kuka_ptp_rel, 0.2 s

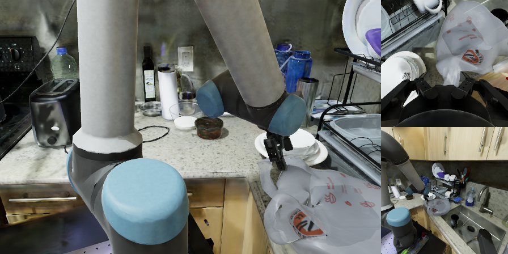R joints -149 -82 138 -162 -109 62, 275 -349 107, -14 -40 -90, -84 53 -11, 85. Camera -326 -21 511, 89 -11 -44, -13 -99 0

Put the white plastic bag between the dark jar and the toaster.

PTP_REL {A1 -0.29, A2 0.94, A3 0.15, A4 -1.17, A5 0.08, A6 -0.29}
